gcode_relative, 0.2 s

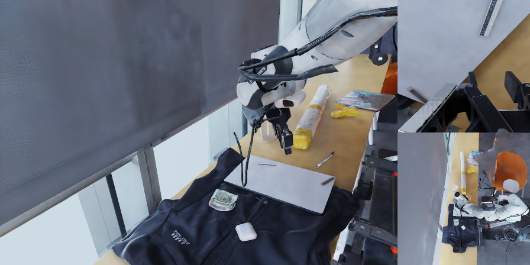R 599 -173 85, -18 -17 -97, 64 -77 2, 40. Camera 338 604 514, 58 -71 -41, -79 -60 -7

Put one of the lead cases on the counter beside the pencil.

G91 G1 X18.2 Y16.3 Z-1.0 A0.6 B-0.6 C-6.7 S38.8
